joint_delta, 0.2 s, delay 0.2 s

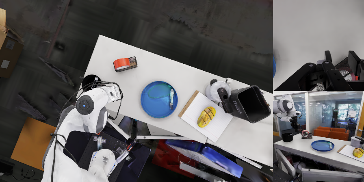R joints -6 -13 24 -149 -1 150 24, 466 140 140, 25 -2 -97, 11 99 1, 32. Camera 487 -8 1003, 4 2 -100, 44 -90 0

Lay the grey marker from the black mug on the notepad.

R509503577503452518626501
